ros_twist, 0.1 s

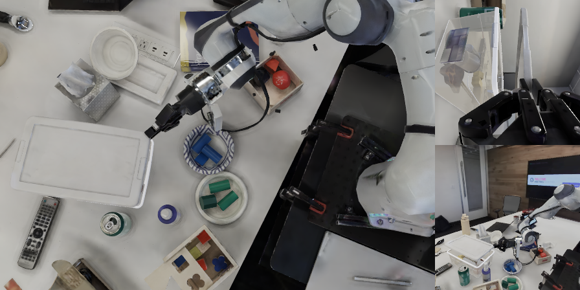R 613 85 158, 44 90 2, 2 -3 100, 12. Camera 355 257 1264, 7 -19 -98, -93 -38 0

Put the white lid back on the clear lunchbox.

twist: {linear: {x: -0.004, y: -0.002, z: 0.000}, angular: {x: -0.02, y: 0.02, z: 0.04}}
gripper: {position: 0.000}
